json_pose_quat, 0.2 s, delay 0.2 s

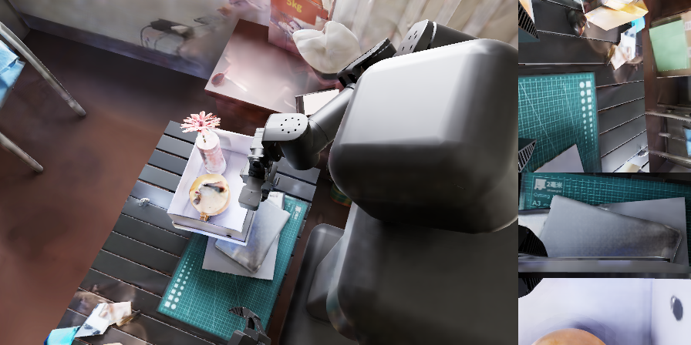R 276 -142 86, -2 15 -99, 100 6 -1, 7. L 255 223 107, 79 -12 -60, -15 -99 -1, 94. Camera 154 202 1102, 13 -37 -92, -94 -33 0
{"right": {"position": [0.276, -0.142, 0.086], "rotation": [0.059, -0.683, -0.727, -0.046], "gripper": 0.007}, "left": {"position": [0.255, 0.223, 0.107], "rotation": [0.030, 0.892, -0.072, 0.446], "gripper": 0.094}}

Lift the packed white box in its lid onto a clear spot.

{"right": {"position": [0.327, -0.182, 0.086], "rotation": [0.048, -0.708, -0.703, -0.047], "gripper": 0.000}}
